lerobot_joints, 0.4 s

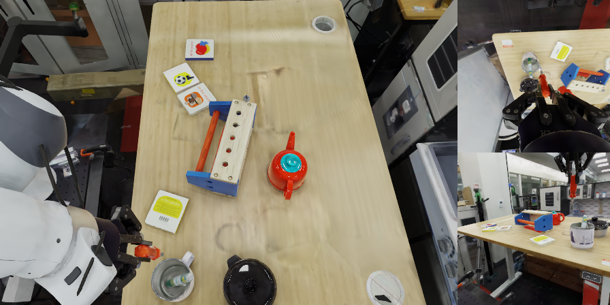R joints -25 -16 -13 -126 14 123 -40, 444 -292 269, 31 6 -95, 8 99 9, 24. Camera 588 -392 848, 3 45 -89, 100 -6 1
{"j1.pos": -25.0, "j2.pos": -15.6, "j3.pos": -13.1, "j4.pos": -126.0, "j5.pos": 13.8, "j6.pos": 123.4, "j7.pos": -40.0, "grip.pos": 27}

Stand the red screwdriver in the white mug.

{"j1.pos": -25.8, "j2.pos": -15.0, "j3.pos": -17.0, "j4.pos": -128.8, "j5.pos": 16.9, "j6.pos": 128.0, "j7.pos": -46.5, "grip.pos": 0}
